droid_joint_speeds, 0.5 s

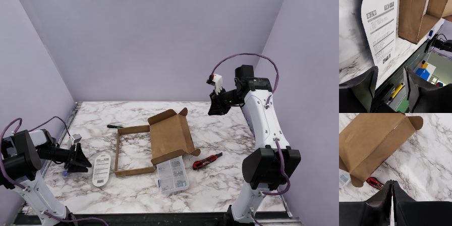R joints -4 102 115 -73 -38 -46, 395 -246 294, 42 60 -68, 80 -60 -2, 0. L joints 28 112 68 -69 50 29, 257 317 74, 14 -79 -59, 10 -58 80, 40. Camera -126 -44 816, 70 -3 -71, -2 -100 2

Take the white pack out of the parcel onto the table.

[0.00, 0.00, 0.00, 0.00, 0.00, 0.00, 1.00, 0.02, -0.08, 0.28, -0.38, 0.00, 0.03, 0.50]
